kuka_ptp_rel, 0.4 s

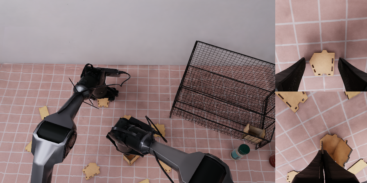R joints 53 121 -92 -2 65 83, 249 43 54, 0 0 -100, -46 -89 0, 2. L joints -18 136 -111 -1 62 -11, 478 149 19, 10 -1 -99, -11 -99 0, 64. Camera 18 8 939, 47 0 -88, 0 -100 1

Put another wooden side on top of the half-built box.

R: PTP_REL {A1 -0.04, A2 0.11, A3 -0.11, A4 0.00, A5 0.00, A6 -0.04}
R: GRIP(0.0)
L: PTP_REL {A1 -0.04, A2 0.08, A3 -0.06, A4 0.01, A5 0.02, A6 -0.04}
L: GRIP(62.5)
